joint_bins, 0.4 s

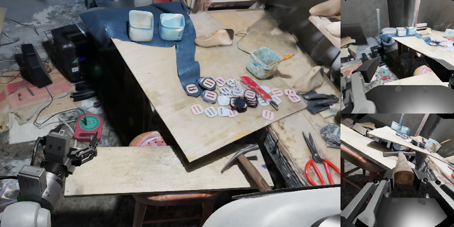R joints -116 71 29 98 -15 34 6, 243 -219 7, 93 27 -24, 34 -88 34, 36. L joints 102 -61 -52 -118 -29 6 19, 420 336 165, 93 -26 -27, -27 -96 -1, 98. Camera -10 194 838, 57 -13 -81, -10 -99 9

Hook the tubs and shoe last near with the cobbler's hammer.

120 121 129 143 67 111 156 0 128 128 128 128 128 128 128 255
